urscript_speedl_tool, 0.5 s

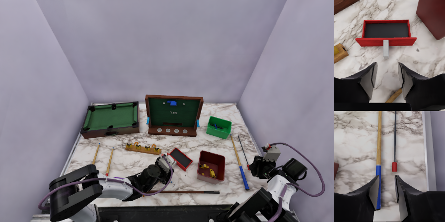R 450 753 324, -1 60 80, 100 3 -1, 34. L 17 792 326, 63 39 67, 72 1 -69, 41. Camera 840, 1 73 68, 100 -1 0

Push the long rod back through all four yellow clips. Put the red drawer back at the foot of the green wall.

speedl(in_tool([-0.044, 0.020, 0.027, -0.07, -0.04, 0.11]), a=5) # right
rq_move(159) # right
speedl(in_tool([0.001, 0.000, 0.000, 0.00, 0.00, 0.00]), a=5) # left
rq_move(136) # left
